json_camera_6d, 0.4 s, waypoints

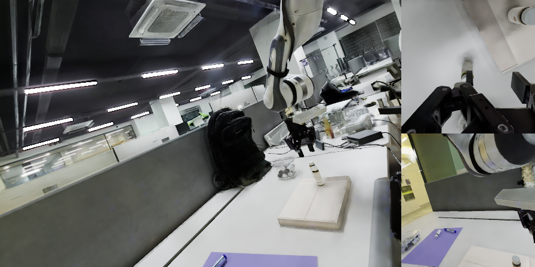R 450 80 841, 39 92 7, -89 40 -23, 48. Camera 425, -39 -92 -5
{"arm": {"position": [0.450, 0.080, 0.841], "rotation": [0.239, -0.026, -0.971, -0.889, 0.396, -0.230], "gripper": 0.048}}

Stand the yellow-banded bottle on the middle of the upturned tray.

{"arm": {"position": [0.473, 0.092, 0.880], "rotation": [0.241, -0.051, -0.969, -0.891, 0.384, -0.242], "gripper": 0.048}}
